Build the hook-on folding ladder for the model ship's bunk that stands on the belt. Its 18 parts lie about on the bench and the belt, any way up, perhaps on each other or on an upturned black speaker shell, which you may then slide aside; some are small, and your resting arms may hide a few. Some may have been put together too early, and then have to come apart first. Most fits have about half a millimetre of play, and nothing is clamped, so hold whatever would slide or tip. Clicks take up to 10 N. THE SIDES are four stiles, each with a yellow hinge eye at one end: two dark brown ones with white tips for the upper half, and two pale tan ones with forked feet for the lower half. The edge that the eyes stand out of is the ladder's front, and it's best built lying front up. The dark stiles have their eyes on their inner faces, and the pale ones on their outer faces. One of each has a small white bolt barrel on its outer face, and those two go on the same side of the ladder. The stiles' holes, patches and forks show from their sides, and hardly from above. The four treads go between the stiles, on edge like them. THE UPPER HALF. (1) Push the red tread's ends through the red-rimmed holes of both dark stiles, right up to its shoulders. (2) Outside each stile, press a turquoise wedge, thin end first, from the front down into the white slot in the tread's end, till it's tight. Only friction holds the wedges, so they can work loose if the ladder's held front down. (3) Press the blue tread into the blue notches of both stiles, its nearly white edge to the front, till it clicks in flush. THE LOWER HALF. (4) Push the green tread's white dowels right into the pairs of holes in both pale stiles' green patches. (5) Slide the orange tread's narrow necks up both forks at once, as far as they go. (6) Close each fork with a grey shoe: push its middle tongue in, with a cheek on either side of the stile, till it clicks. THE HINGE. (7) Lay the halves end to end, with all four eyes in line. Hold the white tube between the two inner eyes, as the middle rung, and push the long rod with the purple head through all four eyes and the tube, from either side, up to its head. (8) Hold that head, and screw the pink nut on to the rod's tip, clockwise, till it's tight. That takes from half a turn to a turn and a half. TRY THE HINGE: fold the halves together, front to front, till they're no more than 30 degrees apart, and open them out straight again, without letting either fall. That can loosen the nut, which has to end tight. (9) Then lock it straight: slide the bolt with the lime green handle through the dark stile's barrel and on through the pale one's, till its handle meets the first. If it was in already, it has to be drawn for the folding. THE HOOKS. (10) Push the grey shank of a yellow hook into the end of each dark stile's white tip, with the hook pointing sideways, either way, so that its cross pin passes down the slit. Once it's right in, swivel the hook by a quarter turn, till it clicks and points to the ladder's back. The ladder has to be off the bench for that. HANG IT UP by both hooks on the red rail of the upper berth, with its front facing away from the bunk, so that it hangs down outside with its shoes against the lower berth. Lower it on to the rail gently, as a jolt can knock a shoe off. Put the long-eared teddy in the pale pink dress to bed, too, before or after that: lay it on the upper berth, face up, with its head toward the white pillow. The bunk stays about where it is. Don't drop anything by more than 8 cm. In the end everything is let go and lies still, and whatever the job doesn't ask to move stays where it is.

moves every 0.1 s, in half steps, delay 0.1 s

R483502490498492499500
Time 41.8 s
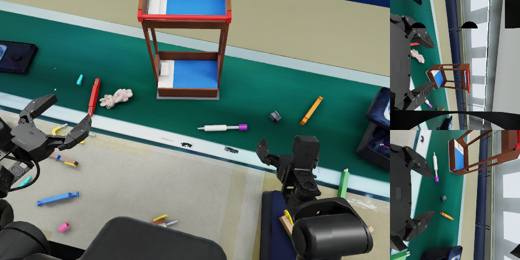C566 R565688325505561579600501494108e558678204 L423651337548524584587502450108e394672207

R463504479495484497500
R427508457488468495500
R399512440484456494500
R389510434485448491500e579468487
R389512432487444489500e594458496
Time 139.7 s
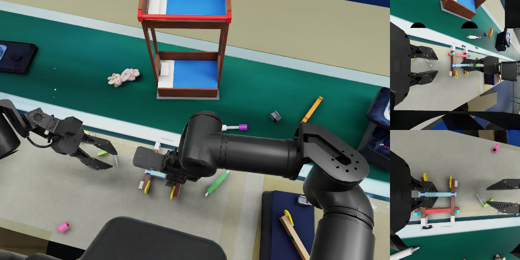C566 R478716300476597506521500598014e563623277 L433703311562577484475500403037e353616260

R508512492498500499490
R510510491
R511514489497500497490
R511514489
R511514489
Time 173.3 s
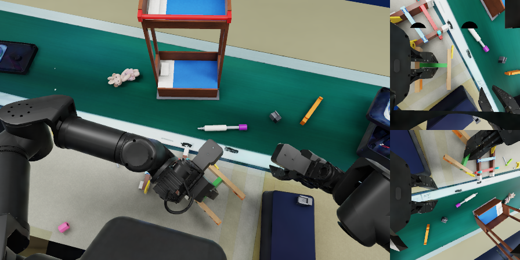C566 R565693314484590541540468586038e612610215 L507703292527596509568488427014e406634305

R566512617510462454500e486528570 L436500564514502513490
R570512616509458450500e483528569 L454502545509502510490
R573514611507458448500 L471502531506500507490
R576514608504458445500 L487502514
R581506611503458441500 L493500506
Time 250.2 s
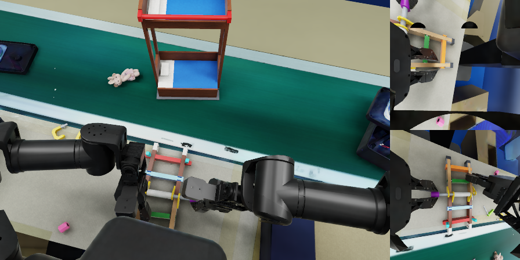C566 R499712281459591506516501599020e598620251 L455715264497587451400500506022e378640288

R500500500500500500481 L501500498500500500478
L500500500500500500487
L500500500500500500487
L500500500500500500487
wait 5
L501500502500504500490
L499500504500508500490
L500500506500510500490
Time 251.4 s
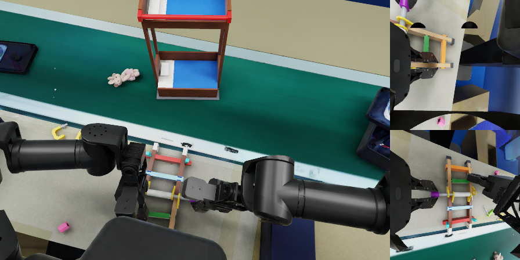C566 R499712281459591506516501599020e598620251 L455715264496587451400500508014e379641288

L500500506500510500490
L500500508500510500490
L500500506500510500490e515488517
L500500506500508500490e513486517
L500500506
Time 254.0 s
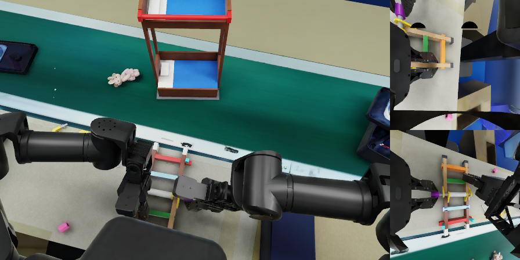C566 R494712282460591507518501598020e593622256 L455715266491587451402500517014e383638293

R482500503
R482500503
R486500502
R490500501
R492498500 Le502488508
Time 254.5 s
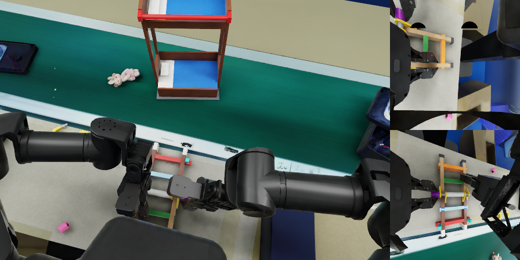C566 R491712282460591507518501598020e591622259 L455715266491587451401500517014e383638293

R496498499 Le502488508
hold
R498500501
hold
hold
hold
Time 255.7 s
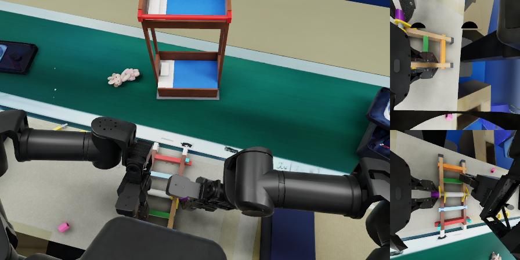C566 R490712282459591507518501598020e590623259 L455715265491587451402500517022e384636294

hold
hold
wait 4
L501486502
L501470504
R503500497506500498490 L496450509503492497500
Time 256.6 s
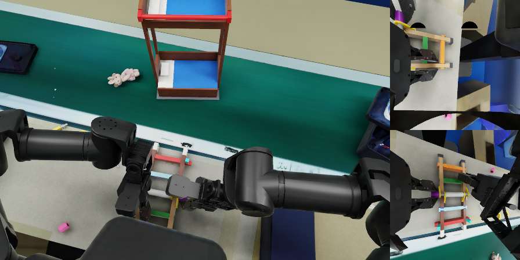C566 R490712282459591507518501598020e590623259 L455712265491587451402500518025e380634291

R505500495512500497490 L490438511504486493500
R502500493517500495490 L472456503507464480500
R500500494519500495490 L458480497509444471500
R500502494520500497490 L439494489504436474500
R500502492520500497490 L438496485500434477500
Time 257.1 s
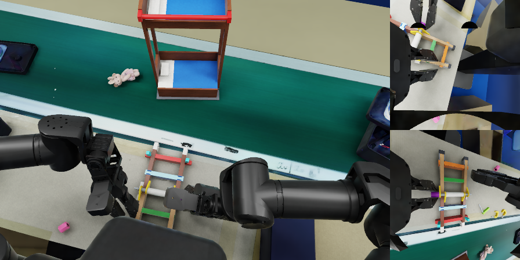C566 R491712283463590522518484597020e590625259 L448703267525588459404519480025e361620272

R500502492522498496490 L434498484493430483500
R498502494522498496490 L433500483490428486500
R498502492519500495490 L433502483487426489500
R498502492519500495490 L431500481485426491500e502410400
R498502494520498497490e490536492 L429502484484426496500e514412420
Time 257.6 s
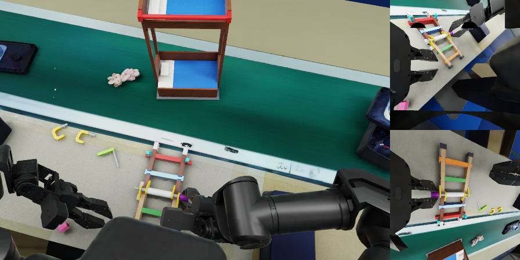C566 R491711283467585540517464591020e588631258 L432702265559579483441528424025e350600238

R498504494522498496490e489538490 L425504481482428501500
R499502496518500497490 L426504480481428497508
R498500499512500497490 L426502480480428495508
L423504481482426494522
L423502481483426492518e519462478
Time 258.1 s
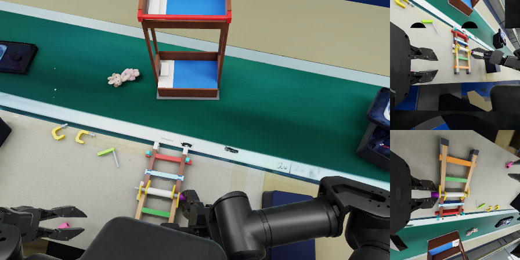C566 R491711283469580552516450585020e585636257 L414701263564576514503515401036e354585221

L420502478482428488513e512476491
L417504475482430486505
L430518477488442487500
L447528481493458487500
L475520490496480493500
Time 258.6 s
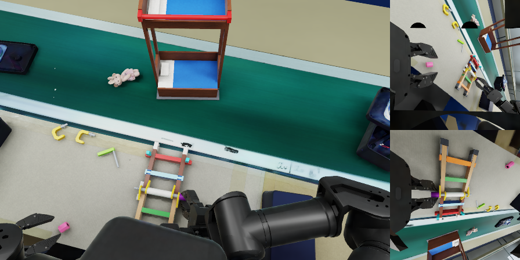C566 R491711283469580552516451586020e585637258 L397704260558571540557500418049e356583217

L490508494
hold
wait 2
L501506502
L502512501
L504526501
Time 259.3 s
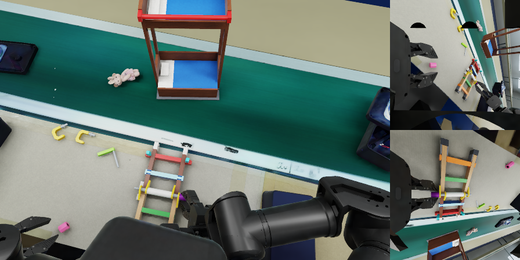C566 R491711283469580552516451586020e585637258 L396706260558570541558500419049e354587217

L505536503
L505540505
L505542503
L504532501
L502520499
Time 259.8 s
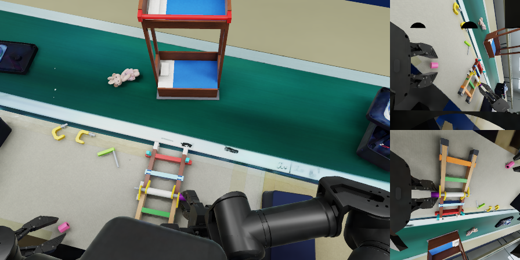C566 R491711283469580552516451586020e585637258 L397715261558570541558499419049e352594219

L499508498498498501460
L499504498498498501460
L500500500500500500460
L498500499500500500478
L499500498500500500479
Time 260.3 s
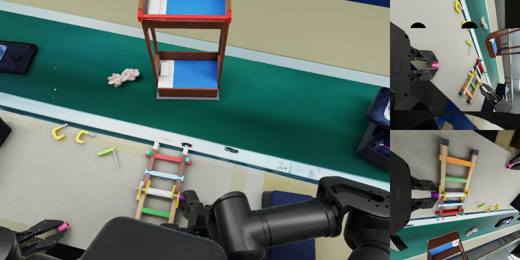C566 R491711283469580552516451586020e585637258 L397716261558571541559499419021e352594220

L499500498500500500479
L500482500500500500479
L500462500
L518442514491510498490
L540432527482520494490
L576450552469538494490e506444585
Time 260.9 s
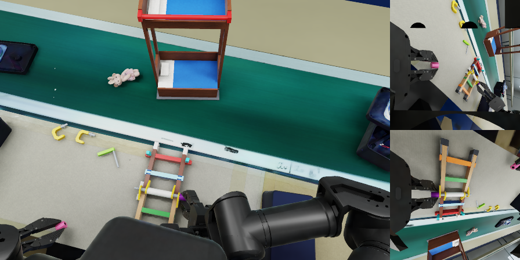C566 R491711283469580552516451586020e585637258 L401706263562572532554492416021e353589224

L599476569459550494490e493482614
L618486578458558490490
L614490579458560490490
L612494586460556488490
L610496593463552485490
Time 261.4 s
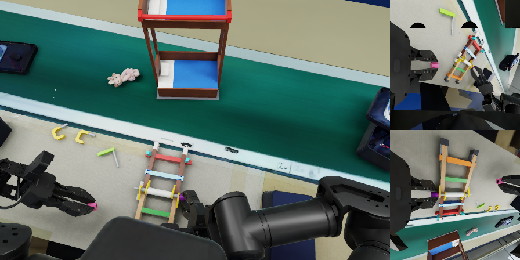C566 R491711283469580552516451586020e585637258 L428703279567567468508451413021e353599250

L594516583470540487490
L580534574477528490490
L546536540486512495490
L524530519
L502518506
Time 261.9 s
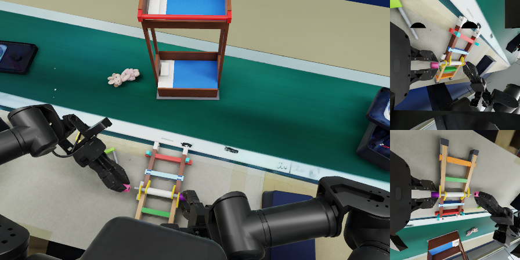C566 R491711283469580552516451586020e585637258 L444710291561554442485436425021e361630272

L504506499
hold
hold
L504502501
L509500502
L513500503
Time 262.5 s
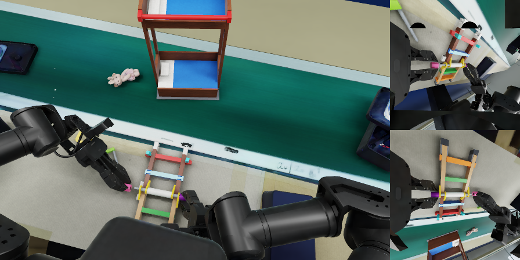C566 R491711283469580552516451586020e585637258 L445711291561553442485436425021e361631272

L518498504
L519498501
L516498500
L514498498
L514496498
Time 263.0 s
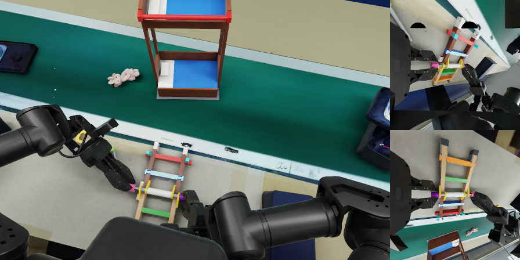C566 R491711283469580552516451586020e585636258 L449711291561554442485435425021e362632273

L514496498
L515498500
R502496508485500504490 L513494493517500495490
R502494516467500509490 L511490487535500491490
R501492520449502511490 L510490483551500489490
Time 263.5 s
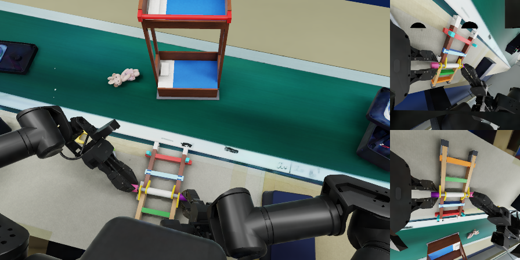C566 R491712283466585541516462591020e587632258 L450711291563560450485446417021e360628270

R501494520439502512490 L510492483560502486490
R504498522437502513490 L509492481562504484490
R503500520439504512490 L509496481562502484490
R503502518439504512490e482498519 L510496483562502484490
R500506516437504513490e468510527 L508498483560502486490
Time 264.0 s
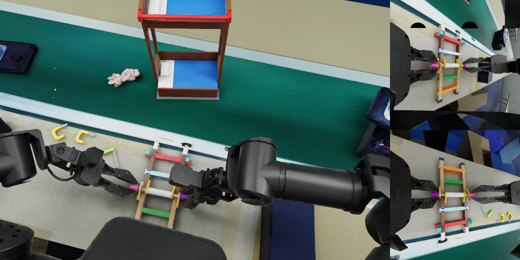C566 R492712282456589485516524596020e587622262 L451710291570571491481506402021e353613260

R498508515437504513490 L508496492548500487490
R498510515439502512490 L508496498537500490490
R499510511439502512490 L507496496519500495490
R496510507439502510490 L507496494e502494508
R496502501449500509490 L505496497e503496510
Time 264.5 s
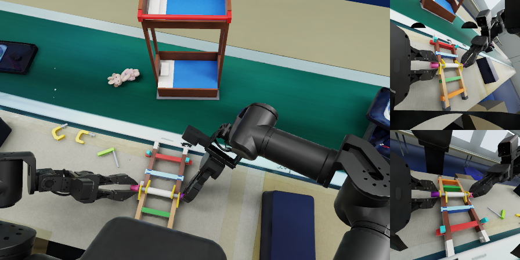C566 R492711282447558438511577563020e575626270 L451710291574566511483535408021e352608257

R495496497460500506490 L505496497
R495498497480500503490 L505496497
R494500500e491514498 L506496498
R494498500e501510496 L505496497
R494498500 L503496497
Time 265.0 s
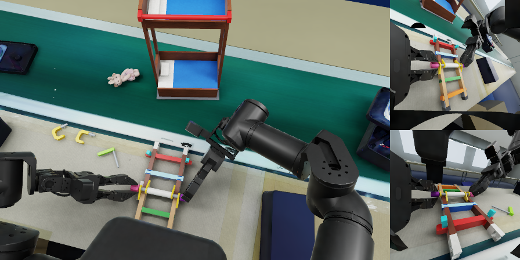C566 R492711281446545429510587548020e565630273 L451710291574566511483534408021e352607258

R494498502 L505496497
R494498502 L505496497
R496498501 L505496497
R496498501 L505496497
R494498502 L505496497
R494498502 L505496497
R496498501 L504496499
R496496501 L504496499
R494498502 L505496497
R496498501501500502519 L504500493517502493490
R496498501501500502519 L503502487533502491490
R502498501501500502516 L501502489537500492490
R512500499500500500507 L496502499538500494490
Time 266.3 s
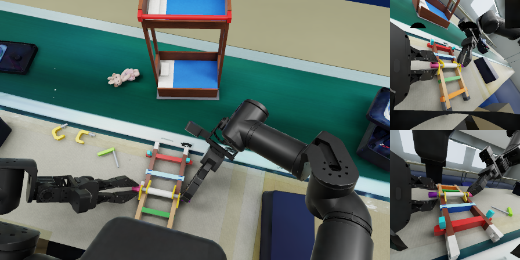C566 R491711281445545429509587549036e568630272 L453709290578558523484554417021e352608258

R513496494515502496500 L494502502520500497490
R511492489530502494500 L494504500
R506484490544502495500 L496504501
R504492493554502492500 L496504501
R504492493556502493500 L496504501
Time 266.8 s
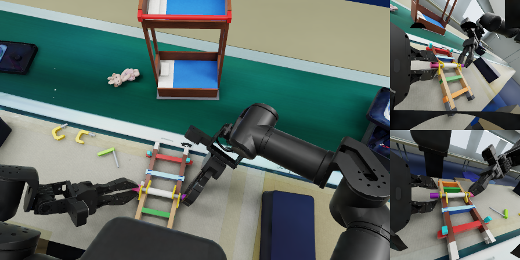C566 R492711280447568448515567573038e580628266 L453709290579554528485561423021e352608257

R504496493556502493500e563506442 L494504502
R503500489556502493500e553516442 L497504503
R501502489556500493500 L497502503
R502504491556500491500
R502506493556500491500
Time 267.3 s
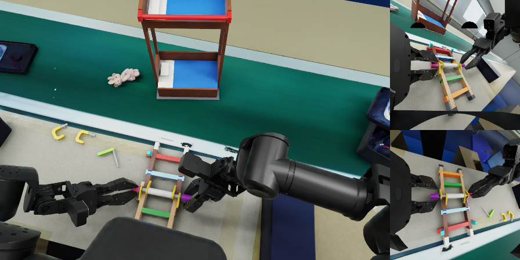C566 R492711281452588493520518596038e593629253 L452709290579555528485561422021e352608257

R504506491556498493500
R505510488556498491500
R503510487554498492500e504546462
R501508489552498492500e498550463
R502506493542498493500
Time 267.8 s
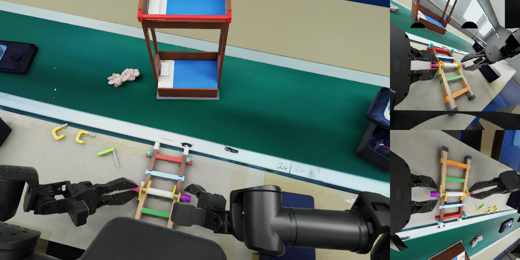C566 R493711284459581541519464591038e596636245 L452709290579555528485561422021e352608258

R503504495533498493500
R496502501518500497500
R486508493
R493502504502500499473
R501502502499500498473
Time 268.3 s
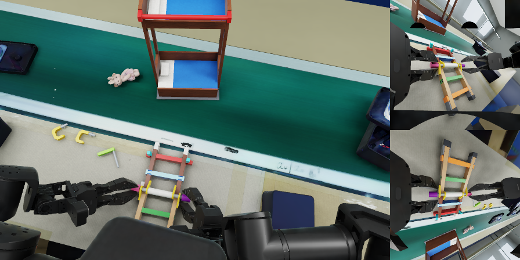C566 R491712283459575552518451585032e594641243 L452709290579555528485561422021e352608258

R504502501499500498480
R502502501500500500491
R502502501500500500492
R505502503501500498492
R505502503
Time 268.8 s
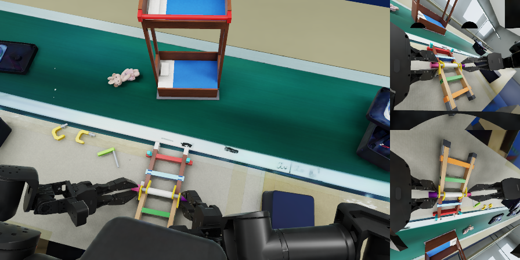C566 R491712283460575552517451585020e594641244 L452709290579555528485561422021e352608258

hold
R503498510480500503490
R503494518461500508490
R506496521441502513490
R507500519431502514490
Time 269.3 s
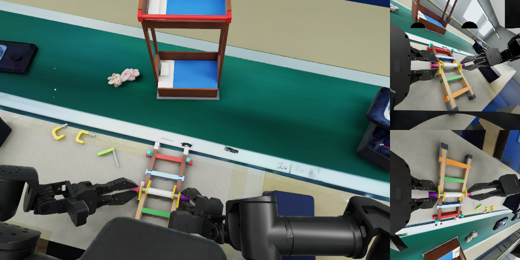C566 R490712283454584528518477596020e594636247 L452709290579555528485561422021e352608258

R507502519427504513490
R507506517427504513490
R506508515427502513490
R505512511427502513490
R504512507426504511490e437526552
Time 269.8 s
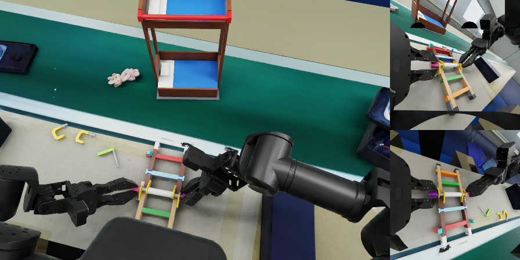C566 R490712283442575468515548587020e589632256 L452709290579555528485561422021e352608258

R503512503426504511490e423532552
R499504496439502510490
R497498490450502507490
R498498492474500503490
R497502497494500500490
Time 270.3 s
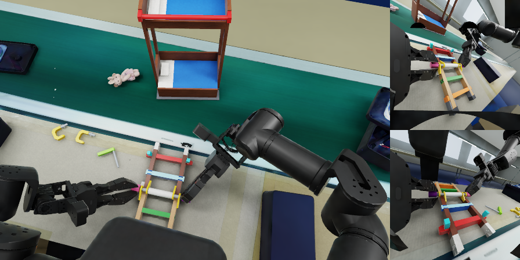C566 R491711281436547438510584553020e576636266 L452710290579555528485561422022e352608258

hold
hold
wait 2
R499500498500500500519 L502498501488500501490
R501500498500500500519 L502496506476500504490
R506500498500500500515 L500496508475500507490
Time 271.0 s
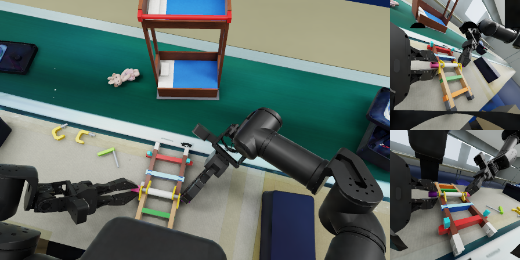C566 R490711281437547438510584553032e576636265 L452710289578559523484553417022e352608258

R512500499500500500506 L499498502477500506490
R511496495514500496500 L500500500488500501490
R506490492530500494500 L501498504
R500486494544500493500
R499490496554500492500
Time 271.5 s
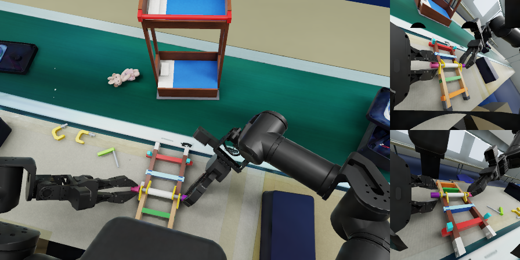C566 R492712280440561449515571569038e583634261 L452710290576562517484544412022e352607258

R498492492558498491500
R500496492556498491500
R497496490556498491500
R499500496557498489500e530516451
R498500492555498489500e523522453
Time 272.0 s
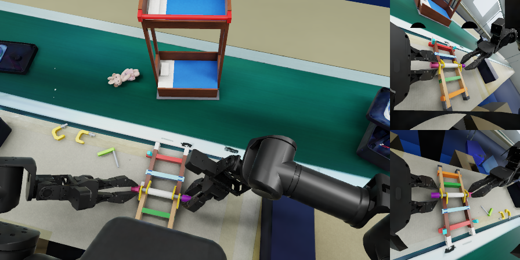C566 R493712280447583485520530593038e594633250 L452710290577562517484544412022e352607258

R496502493556498491500
R498504492555498489500
R499504488555498488500
R497504488555498489500
R495504491553498490500
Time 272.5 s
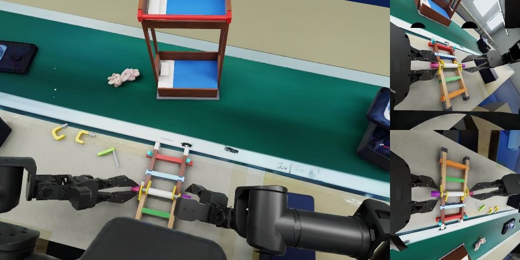C566 R493712283457582537520469593038e596639241 L452710290577562517484544412022e352607258

R500504492541498491500
R497500497533496493500
R492500502517498495500
R482504494
R486496502501500502473
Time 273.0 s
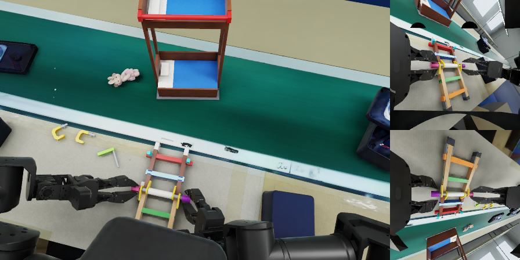C566 R492712283461574556516446583038e594644239 L452709290577562517484544412022e352607258

R494498502501500502473
R499498502500500500480
R501498502500500500492
R499496511481500505492
R499492519461500508492
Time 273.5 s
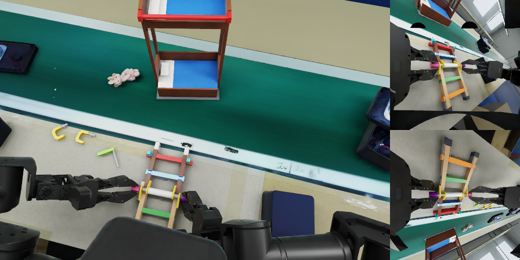C566 R491712283460576551517452586020e593643241 L452710290577562517484544412022e352607258

R504492524441502513490
R506494523430502517490
R508498523426504516490
R506502521425504514490
R505504519425502514490
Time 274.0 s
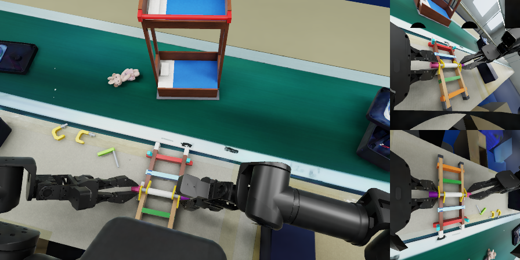C566 R490712282448585493517518597020e592636249 L452709290577562517484544412022e352607258

R507508517425504514490
R505508511424504512490
R504508507424502512490
R501502502437502511490e431522545
R499496496450502507490e442522530
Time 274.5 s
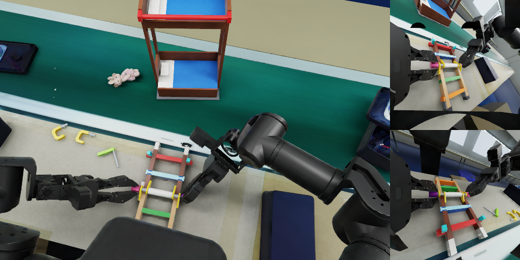C566 R491712281438554443511577562020e580636262 L452709290577562517484544412022e352607258

R497496497474502503490
R498500501494500500490
hold
hold
hold
R500500500500500500519 L499502496512500499490
